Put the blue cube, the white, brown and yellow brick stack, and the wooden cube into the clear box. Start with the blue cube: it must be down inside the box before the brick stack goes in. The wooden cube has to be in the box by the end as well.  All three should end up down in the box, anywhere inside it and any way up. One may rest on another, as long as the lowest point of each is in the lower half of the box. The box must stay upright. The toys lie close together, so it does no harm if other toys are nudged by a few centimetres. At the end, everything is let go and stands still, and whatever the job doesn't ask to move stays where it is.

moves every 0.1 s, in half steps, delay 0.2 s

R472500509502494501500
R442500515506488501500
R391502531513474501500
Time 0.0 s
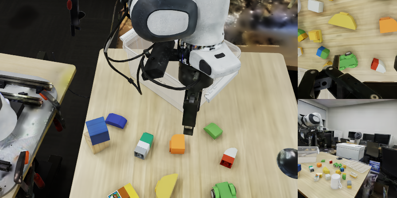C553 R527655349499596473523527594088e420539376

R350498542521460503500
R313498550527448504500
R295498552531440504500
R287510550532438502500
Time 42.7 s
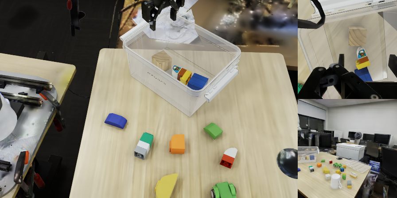C553 R514658443500600500582499558074e419539391

hold
hold
hold
hold
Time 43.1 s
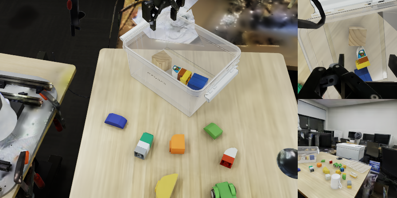C553 R514658443500600500582500558074e419539391

hold
hold
hold
hold
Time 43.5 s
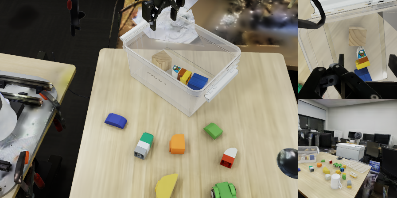C553 R514658443500600500582500558074e419540391

hold
hold
hold
hold
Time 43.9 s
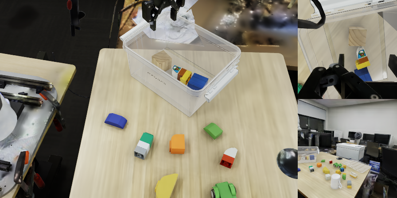C553 R514658443500600500582500558074e419540391

done
